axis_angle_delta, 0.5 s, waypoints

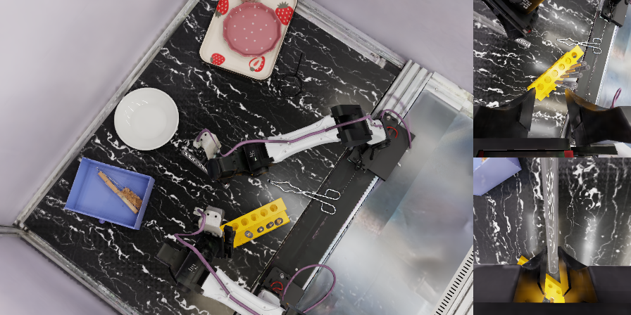R 341 91 108, 55 25 -79, 1 -96 -29, 17. L 218 210 230, 10 -78 -61, -92 -31 25, 52. Camera 162 221 1494, 11 -15 -98, -82 -58 0

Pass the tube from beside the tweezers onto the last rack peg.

right position: -2.9 -4.5 5.2; rotation: -0.07 -0.87 0.49 16.7; gripper: 0.3
left position: 6.0 -5.2 3.2; rotation: -0.71 0.71 0.01 17.8; gripper: 5.2
